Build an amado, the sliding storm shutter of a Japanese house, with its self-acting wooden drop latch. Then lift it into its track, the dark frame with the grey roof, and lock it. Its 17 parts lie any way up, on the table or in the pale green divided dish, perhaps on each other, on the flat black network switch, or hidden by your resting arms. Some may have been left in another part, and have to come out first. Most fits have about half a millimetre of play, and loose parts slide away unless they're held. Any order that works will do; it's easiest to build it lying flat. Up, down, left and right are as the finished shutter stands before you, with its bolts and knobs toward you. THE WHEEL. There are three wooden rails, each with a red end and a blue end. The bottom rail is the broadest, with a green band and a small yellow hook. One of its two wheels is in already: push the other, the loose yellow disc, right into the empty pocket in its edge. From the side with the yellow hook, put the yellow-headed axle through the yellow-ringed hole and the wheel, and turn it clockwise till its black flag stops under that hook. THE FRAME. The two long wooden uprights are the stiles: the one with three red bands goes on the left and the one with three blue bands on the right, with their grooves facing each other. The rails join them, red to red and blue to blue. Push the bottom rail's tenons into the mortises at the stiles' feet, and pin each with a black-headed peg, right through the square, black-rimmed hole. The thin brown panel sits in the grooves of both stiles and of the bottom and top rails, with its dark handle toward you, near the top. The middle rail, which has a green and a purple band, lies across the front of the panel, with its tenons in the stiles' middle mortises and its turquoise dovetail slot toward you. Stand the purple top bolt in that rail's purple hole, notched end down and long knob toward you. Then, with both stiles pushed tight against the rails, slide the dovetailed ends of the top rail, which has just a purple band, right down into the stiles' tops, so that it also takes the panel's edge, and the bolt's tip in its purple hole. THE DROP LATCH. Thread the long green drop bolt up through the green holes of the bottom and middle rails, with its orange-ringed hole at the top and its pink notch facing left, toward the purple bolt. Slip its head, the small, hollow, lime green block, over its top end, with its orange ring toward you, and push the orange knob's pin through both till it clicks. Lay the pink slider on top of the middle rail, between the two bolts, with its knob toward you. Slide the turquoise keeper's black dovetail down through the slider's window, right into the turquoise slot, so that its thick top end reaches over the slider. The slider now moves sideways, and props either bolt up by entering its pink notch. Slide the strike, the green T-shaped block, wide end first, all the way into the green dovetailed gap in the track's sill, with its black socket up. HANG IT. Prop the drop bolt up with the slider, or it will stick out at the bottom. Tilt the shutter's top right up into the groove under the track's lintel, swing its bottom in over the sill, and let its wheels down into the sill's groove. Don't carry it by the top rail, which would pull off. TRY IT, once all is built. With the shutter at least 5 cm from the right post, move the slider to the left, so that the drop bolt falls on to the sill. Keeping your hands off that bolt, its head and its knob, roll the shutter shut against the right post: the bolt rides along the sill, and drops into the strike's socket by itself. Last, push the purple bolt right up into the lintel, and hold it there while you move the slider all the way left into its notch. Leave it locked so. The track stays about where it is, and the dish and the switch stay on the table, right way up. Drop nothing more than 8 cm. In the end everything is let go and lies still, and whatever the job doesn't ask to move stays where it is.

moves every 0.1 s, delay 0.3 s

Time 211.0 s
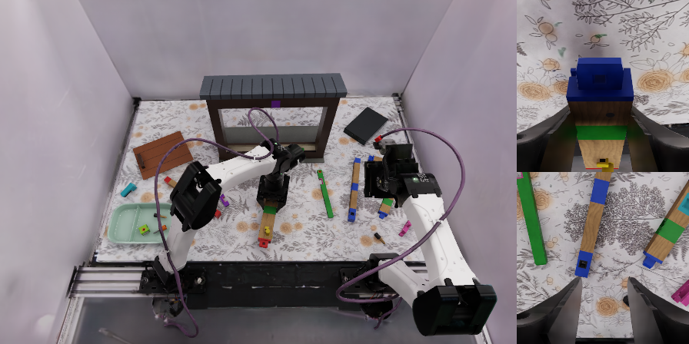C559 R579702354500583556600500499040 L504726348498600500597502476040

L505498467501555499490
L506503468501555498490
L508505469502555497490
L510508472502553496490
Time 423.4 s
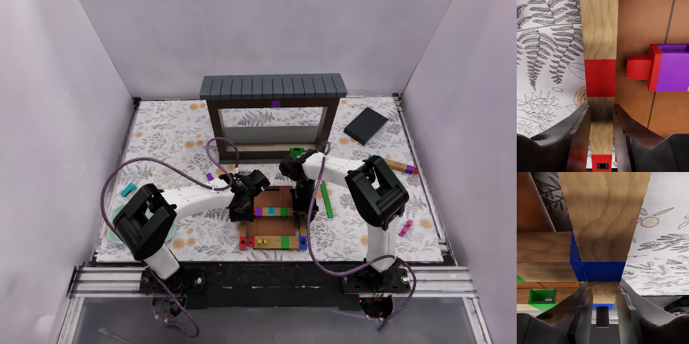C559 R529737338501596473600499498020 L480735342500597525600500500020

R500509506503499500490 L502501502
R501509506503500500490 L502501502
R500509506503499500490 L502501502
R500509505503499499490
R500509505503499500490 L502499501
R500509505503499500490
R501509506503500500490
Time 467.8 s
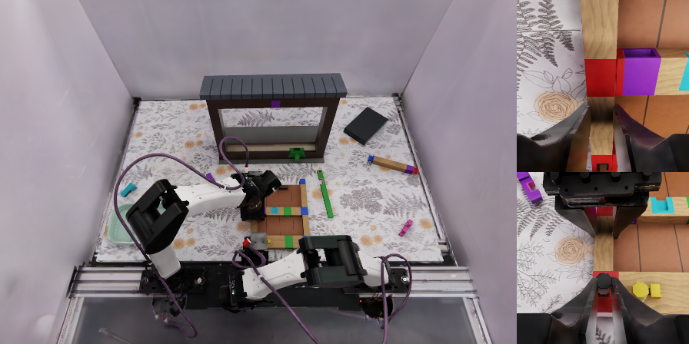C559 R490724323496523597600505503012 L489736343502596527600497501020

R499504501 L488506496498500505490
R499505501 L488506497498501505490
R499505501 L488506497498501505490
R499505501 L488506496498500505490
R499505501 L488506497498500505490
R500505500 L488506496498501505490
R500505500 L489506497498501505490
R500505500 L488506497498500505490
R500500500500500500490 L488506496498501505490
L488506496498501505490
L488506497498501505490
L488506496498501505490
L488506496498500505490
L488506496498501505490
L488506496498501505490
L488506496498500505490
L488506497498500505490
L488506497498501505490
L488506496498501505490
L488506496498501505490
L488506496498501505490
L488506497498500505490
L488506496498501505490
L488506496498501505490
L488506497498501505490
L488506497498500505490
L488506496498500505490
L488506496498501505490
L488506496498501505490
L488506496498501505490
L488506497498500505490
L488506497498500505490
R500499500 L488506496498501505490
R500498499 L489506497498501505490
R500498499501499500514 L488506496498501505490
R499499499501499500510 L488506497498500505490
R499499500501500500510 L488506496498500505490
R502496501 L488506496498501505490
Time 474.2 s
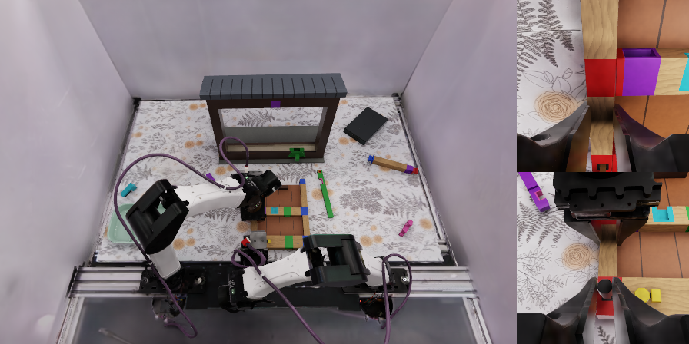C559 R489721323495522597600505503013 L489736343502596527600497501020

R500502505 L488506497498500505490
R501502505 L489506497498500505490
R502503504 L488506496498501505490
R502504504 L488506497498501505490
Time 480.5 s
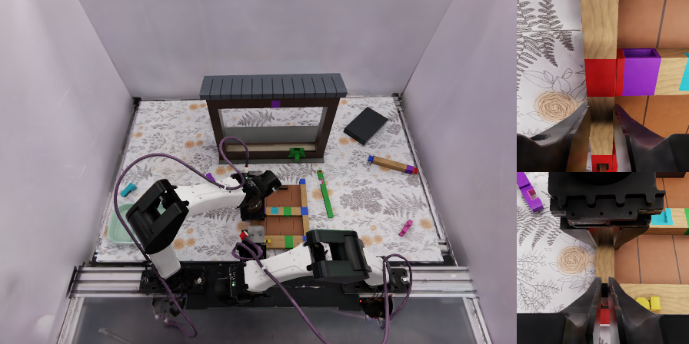C559 R489721326498526597600502501007 L489736343502596527600497501020

R502510494494502498500 L488506497498500505490
R502510495495501498500 L488506496498501505490
R502509496496501499500 L488506496498501505490
R502508498 L488506497498500505490
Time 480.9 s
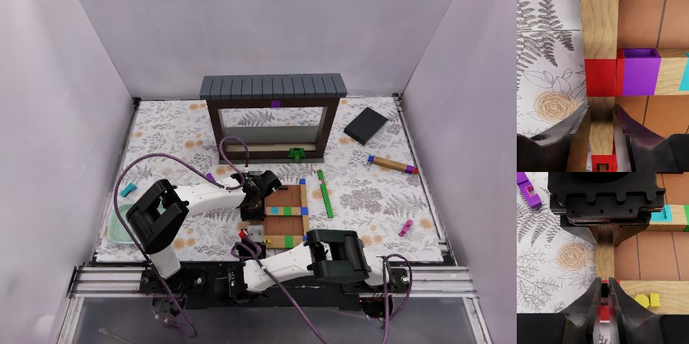C559 R489721325499528596600502501007 L489736343502596527600497501020

R502508498 L488506497498500505490
R503512497496501499500 L488506496498501505490
R504515495495502498500 L488506496498501505490
R504519494494502498500 L488506496498500505490
R505522492492502498500 L488506496498500505490
R507526492491503497500 L488506496498501505490
R508529491490503497500 L488506497498500505490
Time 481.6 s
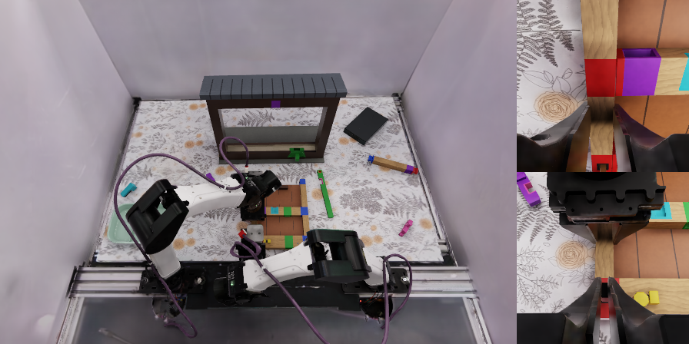C559 R489721325500530595600501500007 L489736343502596527600497501020

R509533490489504497500 L488506497498501505490
R509536489488504496500 L488506496498501505490
R510539488487505496500 L488506497498500505490
R511541487486505496500 L488506496498501505490
R511543487485505496500 L488506496498501505490
R512545486484505495500 L488506496498501505490
R513548485483506495500 L488506496498500505490
R513549484483506495500 L488506496498501505490
R513548484484506495500 L488506497498500505490
R513548485484506495500 L488506497498500505490
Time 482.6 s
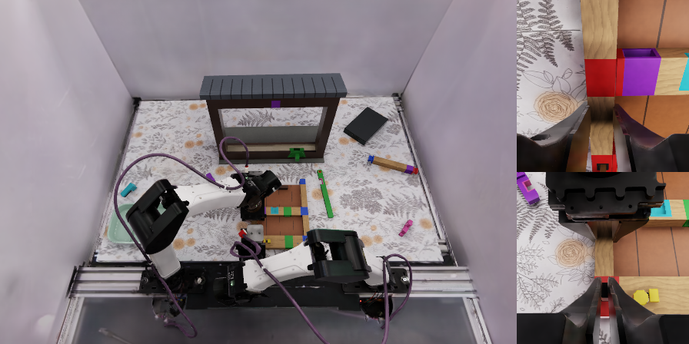C559 R489722325500531595600501500007 L489736343502596527600497501020

R513548485484506495500 L488506496498501505490
R513548485484506495500 L488506497498500505490
R513548485484506495500 L488506496498500505490
R513548485484506495500 L488506496498500505490
R513548485484506495500 L489506496498501505490
R513548485484506495500 L488506497498501505490
R513548485484506495500 L488506497498500505490
R513548485484506495500 L488506497498500505490
R515547486484506494493 L488506497498501505490
R518547487485506493493 L488506497498501505490
R521547487485506491500 L488506496498500505490
R522543488487505490500 L488506496498500505490
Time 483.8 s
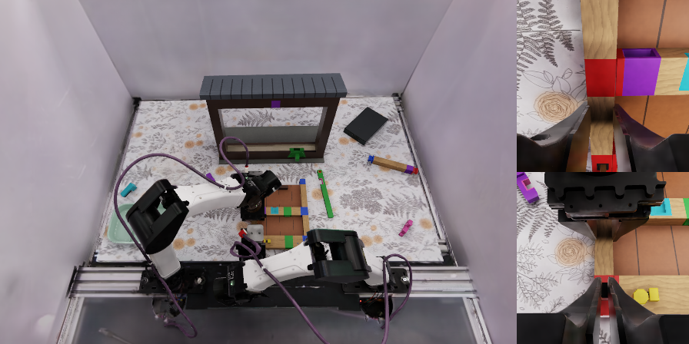C559 R489722325500531595600501500006 L489736343502596527600497500020

R521542489488504490500 L488506497498500505490
R521542489488505490500 L488506497498500505490
R520542490488504491500 L488506497498500505490
R519541492489504492500 L488506496498501505490
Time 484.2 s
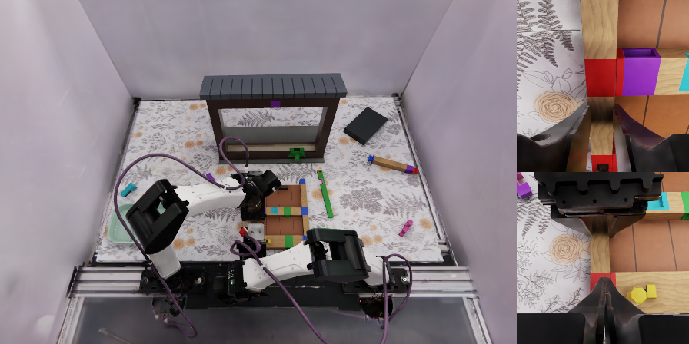C559 R490723325502534594600501498000 L489736343503596527600497500020

R515540491489504493500 L488506496498500505490
R511539490489504495500 L488506496498500505490
R507539488489503497500 L488506497498500505490
R504538487489503499500 L488506497498500505490
R504538487489503499500 L488506497498501505490
R505538487489504498500 L488506496498500505490
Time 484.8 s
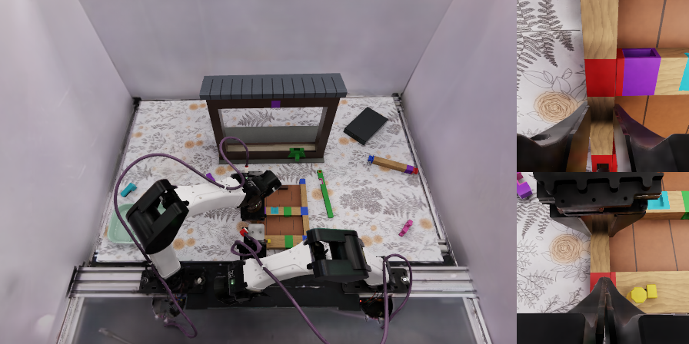C559 R490724325502534594600501498000 L489736343503596527600497500020

R506538486489503498500 L488506497498500505490
R509539486489503496500 L488506496498500505490
R511539487489504495500 L488506496498500505490
R513539487489504494500 L488506497498500505490
R513539488489504494500 L488506497498500505490
R514539488489504493500 L488506497498501505490
R513538488489504494500 L488506496498501505490
R512538488489504494500 L488506496498501505490
R512538488489504494500 L488506496498500505490
R512538488489504494500 L488506497498500505490
R512538488489504494500 L488506496498500505490
R512538488489504494500 L488506497498501505490
R512538488489504494500 L488506496498500505490
R512538488489504494500 L488506496498500505490
R512538488489504494500 L488506497498500505490
R512538488489504494500 L488506496498501505490
R512541488490503495500 L488506497498501505490
R511544489491503496500 L488506496498500505490
R509545489490504497500 L488506496498500505490
R508545489490504498500 L488506497498500505490
R511545491490504496500 L488506497498500505490
R515544491490504494500 L488506496498501505490
R516544492490504493500 L488506496498501505490
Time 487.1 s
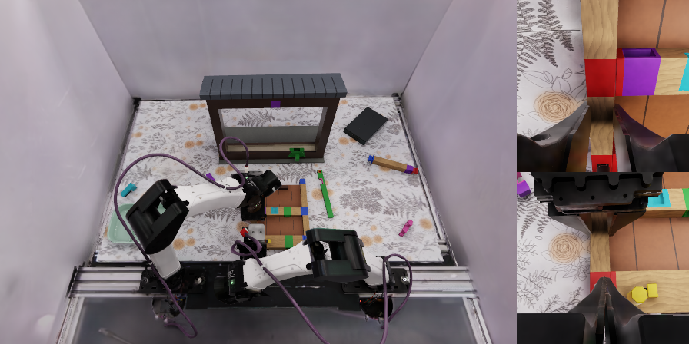C559 R490724325502534594600502497000 L489736343503596527600497500020

R518545490489504492500 L488506496498500505490
R519545488489504491500 L488506496498500505490
R515545487489504493500 L488506497498500505490
R512545488489504495500 L488506497498500505490
R512545488489504495500 L488506497498501505490
R512545488489504495500 L488506496498500505490
R512545488489504495500 L488506496498500505490
R512545488489504495500 L488506497498500505490
R512545488489504495500 L488506497498500505490
R512545488489504495500 L488506497498500505490
R512545488489504495500 L488506497498501505490
R512545488489504495500 L488506496498500505490
R509533491492503496500 L488506496498500505490
R506521494495502498500 L488506496498500505490
R503510497497501499500 L488506497498500505490
R500499500500500501500 L488506496498501505490
R501492499 L488506497498500505490
R503485497501500501500 L488506497498500505490
R515480496499502500500 L488506496498501505490
R526475495497503499500 L488506496498501505490
R548472497493506498500 L488506497498500505490
R567471500490509496500 L488506497498500505490
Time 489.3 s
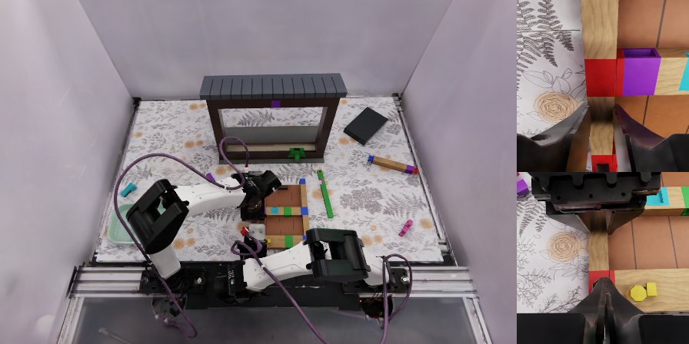C559 R491724324503536593600501496000 L489736343503596526600497500020

R581475505486510495500 L488506497498500505490
R584479509483510495500 L488506496498500505490
R585485517481508495514 L488506496498500505490
R584489521480505495512 L488506496498501505490
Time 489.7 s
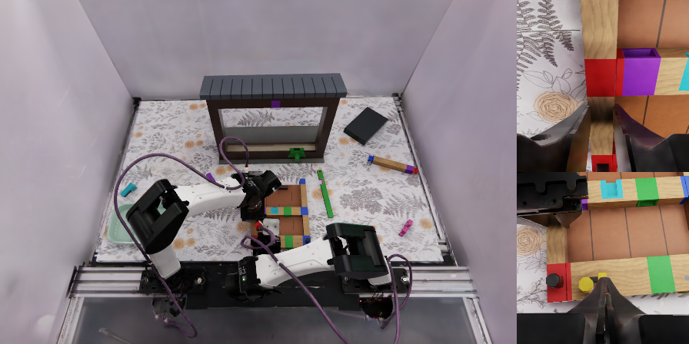C559 R504719322510547588599497490000 L489736343503596526600497500020

R577494529481499498530 L488506497498500505490
R569499536482495501519 L488506497498500505490
R555505549486488503528 L488506496498500505490
R542509560490483505515 L488506496498501505490
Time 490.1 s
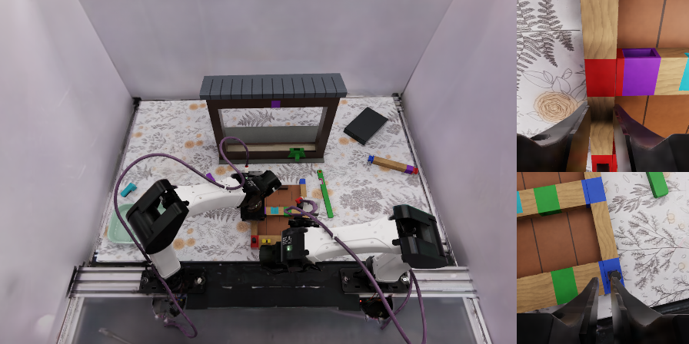C559 R531714326522565573597492478014 L489736343503596526600497500020

R523515570497476504511 L488506496498501505490
R507517579503472504500 L488506497498500505490
R491517581510470503500 L488506497498500505490
R482514581515472503500 L488506496498501505490
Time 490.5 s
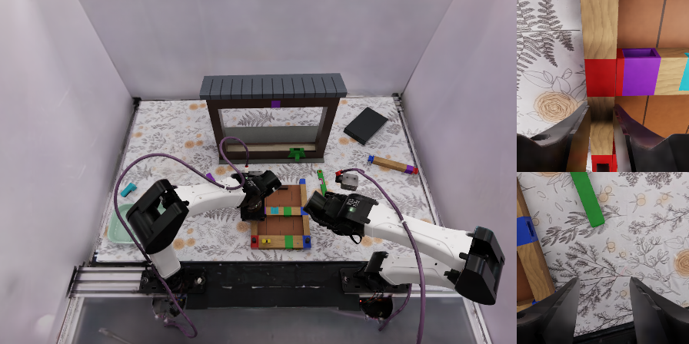C559 R554716338519580557597496475043 L489736343503596526600497500020

R476512579519475502500 L488506496498501505490
R477509580522480501500 L488506496498500505490
R483501562520487501500 L488506497498500505490
R489494544517493500500 L488506497498501505490
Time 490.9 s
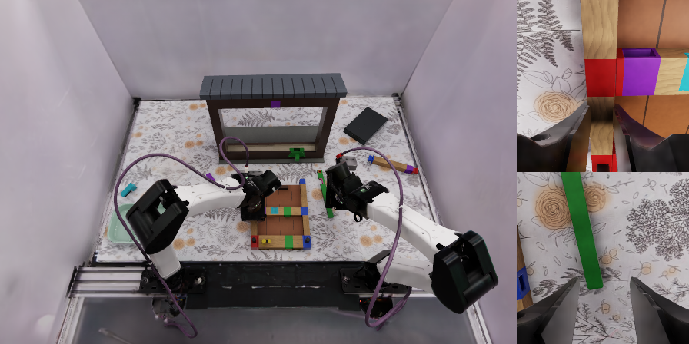C559 R556724357503582557600500495044 L489736343503596526600497500020

R494488528514497501500 L488506497498500505490
R499489520511500500500 L488506496498501505490
R501492516509501500500 L488506496498501505490
R503493514508502499500 L488506496498500505490
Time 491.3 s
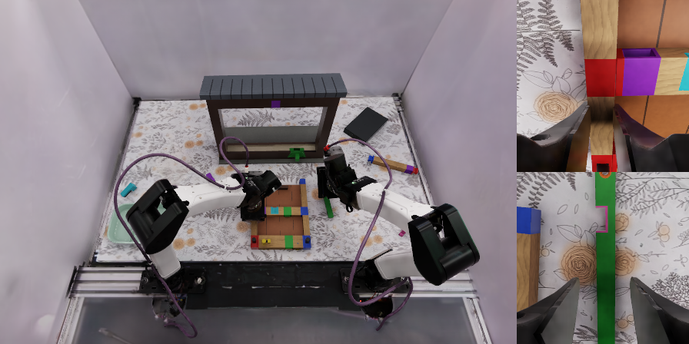C559 R551728370492577563599502510044 L489736343503596526600497500020

R504495512507503499500 L488506497498500505490
R504496509505503499500 L488506497498500505490
R504498506504503499500 L488506496498501505490
R504499504502503499500 L488506497498500505490
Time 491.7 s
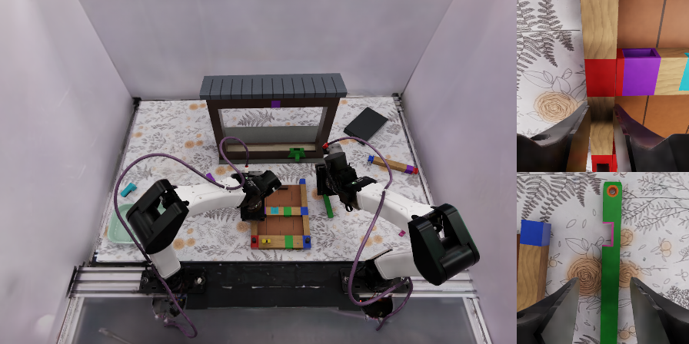C559 R549726372489574567599503513044 L489736343503596526600497500020

R503501501 L488506497498500505490
L488506497498500505490
L488506496498501505490
L488506496498501505490
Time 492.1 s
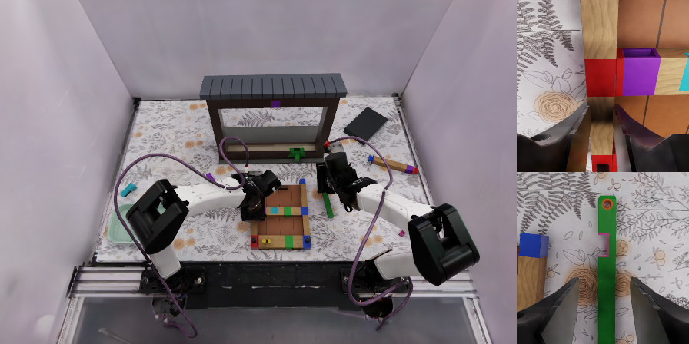C559 R550725374491571570599502511044 L489736343503596526600497500020

R499501499 L488506496498501505490
R499502499 L488506497498500505490
R499501499 L488506496498500505490
L488506496498500505490
L488506497498500505490
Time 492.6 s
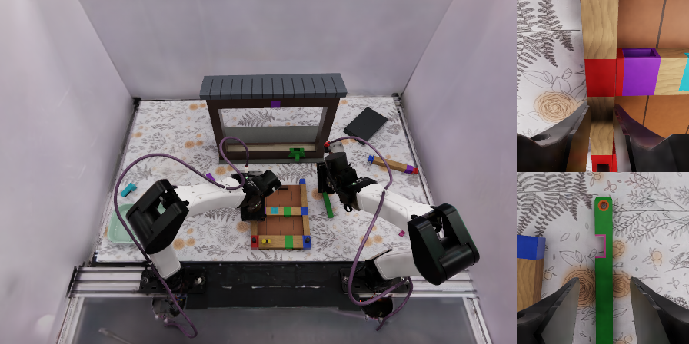C559 R551725375492571570599501510044 L489736343503596526600497500020

L488506496498500505490
R499507502 L488506496498501505490
R499514505 L488506496498501505490
R499519507 L488506497498500505490
R499515506 L488506497498500505490
R498510507 L488506497498500505490
R497505508503499502500 L488506496498501505490
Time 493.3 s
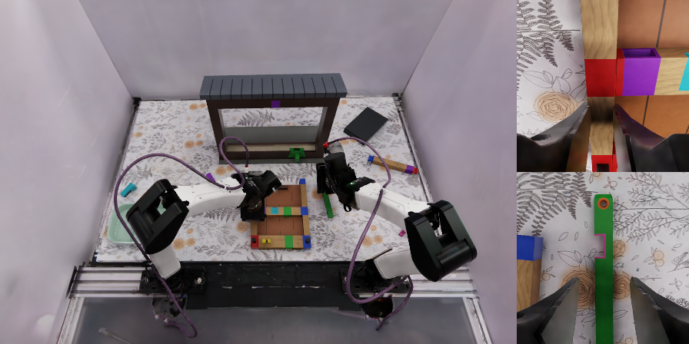C559 R551729375494572569600500509044 L489736343503596526600497500020

R497506509503498502500 L488506496498500505490
R498508507 L488506496498500505490
R498508506 L488506497498501505490
R496507506 L488506496498501505490
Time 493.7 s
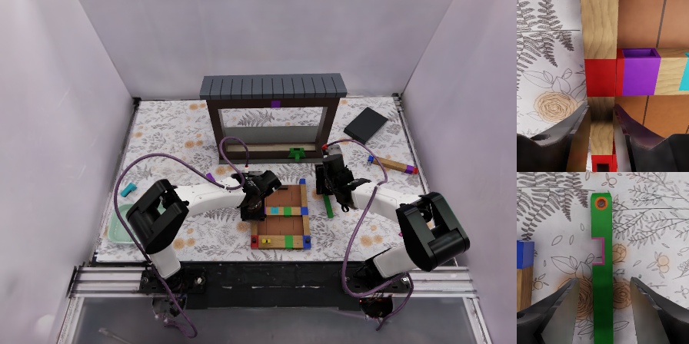C559 R551732376494572569600500509044 L489736343503596526600497500020

R495506505501497501500 L488506496498500505490
R496504504501497501500 L488506496498500505490
R496502502501497501500 L488506497498501505490
R496499502502497501500 L488506496498501505490
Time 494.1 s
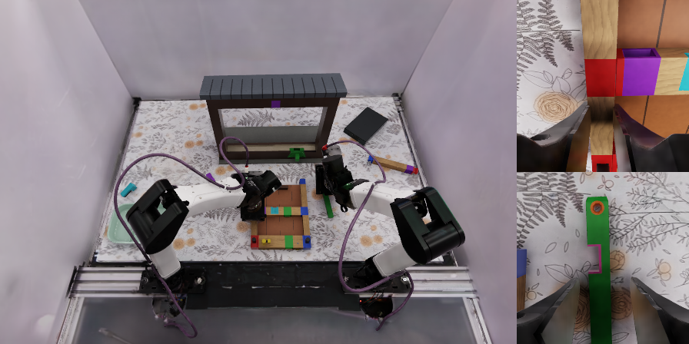C559 R551735377495572569600500508044 L489736343503596526600497500020

R496499502502497501500 L488506496498501505490
R497499501501497501500 L488506496498500505490
R497500501501497501500 L488506497498500505490
R497500500 L488506496498501505490
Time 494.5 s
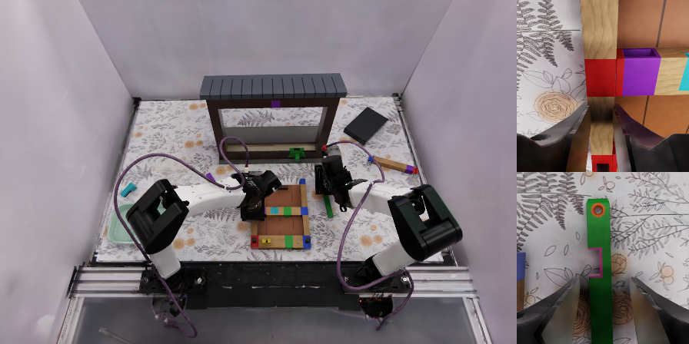C559 R551736378494572569600500508044 L489736343503596526600497500020

L488506497498500505490
L488506497498500505490
L488506496498500505490
L488506497498500505490
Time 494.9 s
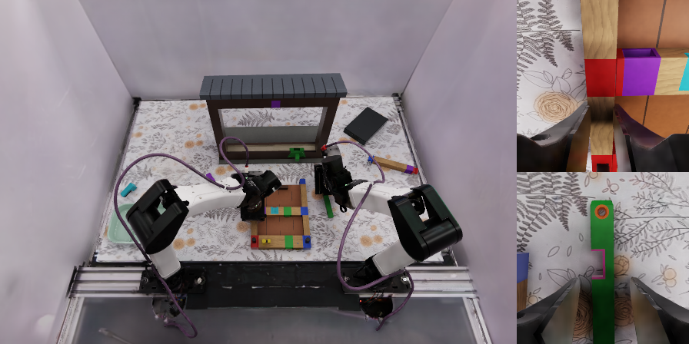C559 R550736378493572569600501509044 L489736343503596526600497500020

L488506497498500505490
R501500500500501500460 L488506496498501505490
R501500500500501500460 L488506496498500505490
R501500500500501500467 L488506496498500505490
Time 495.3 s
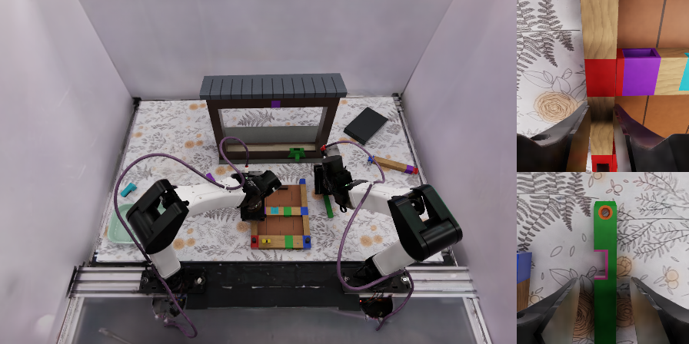C559 R550736378492571570599501511044 L489736343503596526600497500020

R501500500500501500484 L488506496498501505490
R501500500500500500483 L488506496498500505490
R501500500500500500483 L488506497498500505490
L488506497498501505490
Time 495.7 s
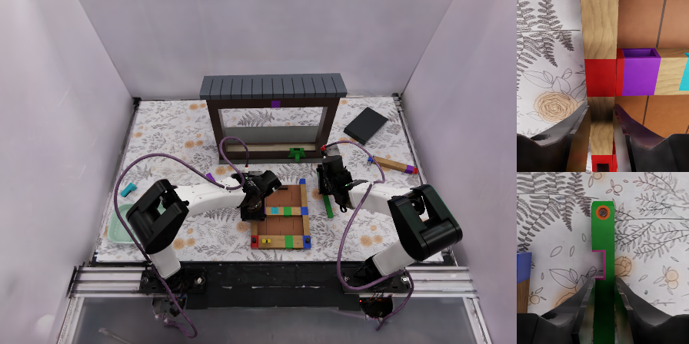C559 R550736378492571570599501510018 L489736343503596526600497500020

L488506496498501505490
L488506497498500505490
L488506497498500505490
L488506496498500505490
L488506496498501505490
L488506497498501505490
L488506497498500505490
R500486499 L488506497498500505490
R500472499 L488506496498501505490
R496465490497501501490 L488506497498501505490
R491459484495501503490 L488506496498500505490
R484463472491502504490 L488506496498500505490
R480472458486504504490 L488506497498500505490
R475479442483505503490 L488506497498501505490
R475480432481508501490 L488506497498501505490
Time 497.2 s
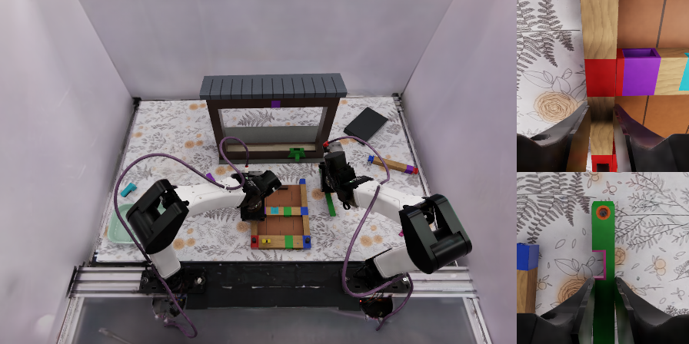C559 R550728376492572569600502510018 L489736343503596526600497500020

R476481424483511498490 L488506496498500505490
R478482420486514495490 L488506496498500505490
R480487418492516492490 L488506497498500505490
R484491418496517490490 L488506496498500505490
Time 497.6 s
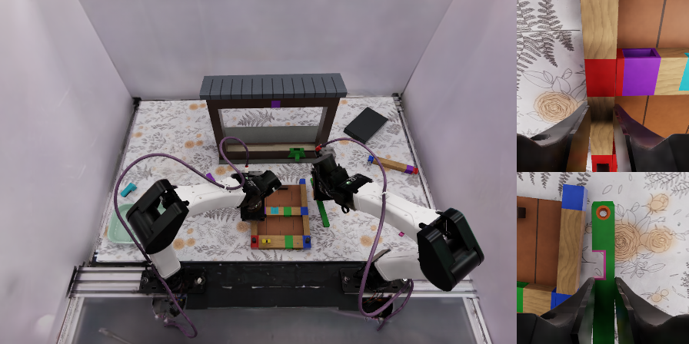C559 R540722361488581557599507511018 L489736343503596526600497500020

R486496423504517490490 L488506496498501505490
R488500429510517491490 L488506497498501505490
R489506436516516493490 L488506497498500505490
R489507443520514497490 L488506496498500505490
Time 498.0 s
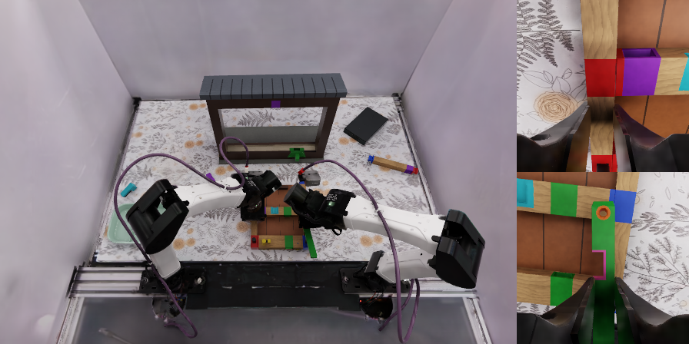C559 R526719330493587548600503509018 L489736343503596526600497500020

R489504457522512501490 L488506496498500505490
R489502467522510504490 L488506497498500505490
R493504484519509505490 L488506497498500505490
R497506495516507505490 L488506496498501505490
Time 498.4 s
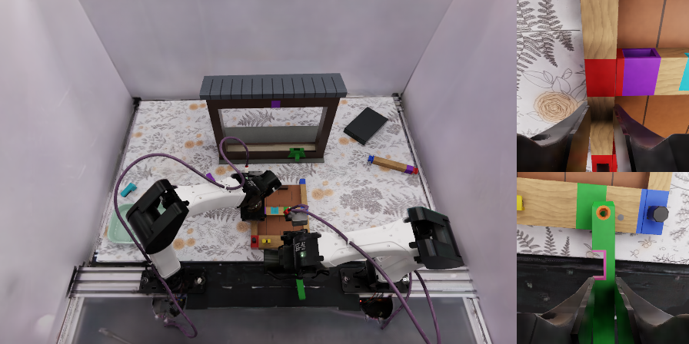C559 R520724309499583555600496507018 L489736343503596526600497500020

R501510506513506503490 L488506497498500505490
R502514510511504501490 L488506497498500505490
R504511510509502500490 L488506496498501505490
R504505509508500499490 L488506496498501505490
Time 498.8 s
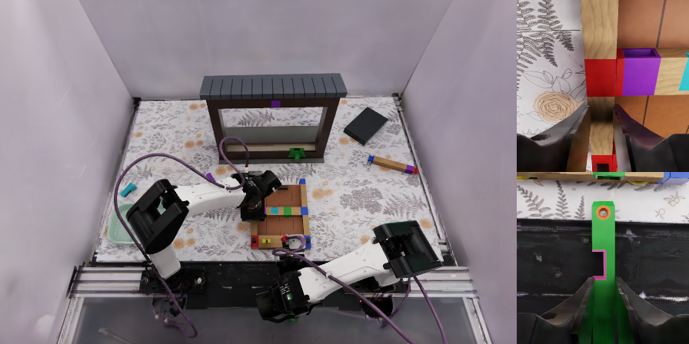C559 R516729299499576564600501500018 L489736343503596526600497500020

R503497508508499499490 L488506497498500505490
R503494508508499499490 L488506497498500505490
R505494509508499498490 L488506496498501505490
R506494509508499497490 L488506496498500505490
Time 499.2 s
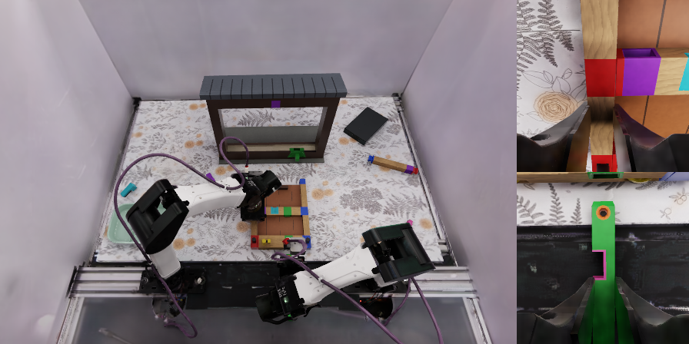C559 R517734299500576566600502498018 L489736343503596526600497500020

R506495508507499497490 L488506496498500505490
R507496506505499496490 L488506496498500505490
R506497504503500497490 L488506497498500505490
R504498502 L488506497498500505490
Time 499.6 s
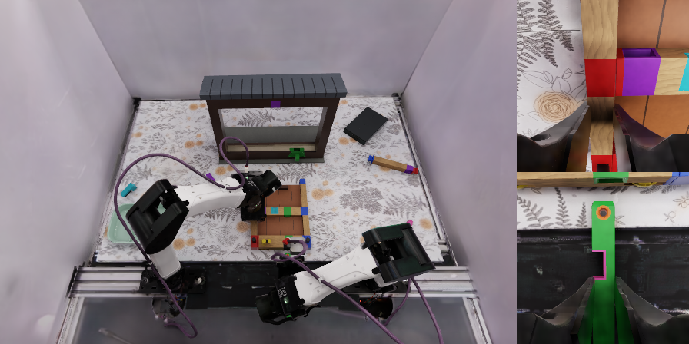C559 R516733300499573568600503498018 L489736343503596526600497500020

L488506497498501505490
L488506496498501505490
R499501499 L488506497498500505490
R498501498 L488506497498500505490
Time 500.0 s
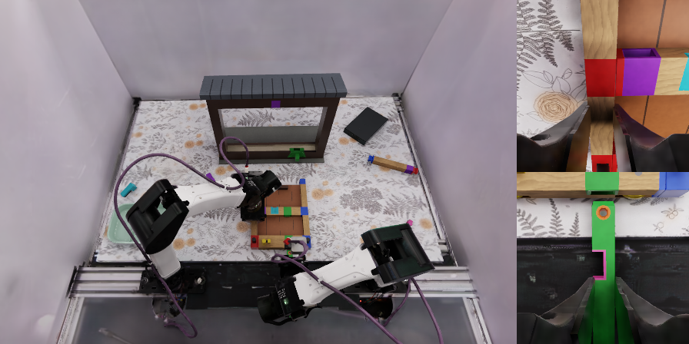C559 R518732302500571571600501499018 L489736343503596526600497500020

R498501498 L488506496498500505490
R498500498 L488506496498501505490
R498500498 L488506496498500505490
R498500498 L488506496498500505490
R498500498 L488506497498500505490
R498500498 L488506497498501505490
R498500499 L488506496498501505490
R498500499 L488506496498500505490
R498500499 L488506496498500505490
R498500499 L488506497498500505490
R498500499 L488506497498501505490
R498500500 L488506496498500505490
R498501502 L488506496498500505490
R499501504498500500490 L488506497498500505490
R499501505 L488506497498500505490
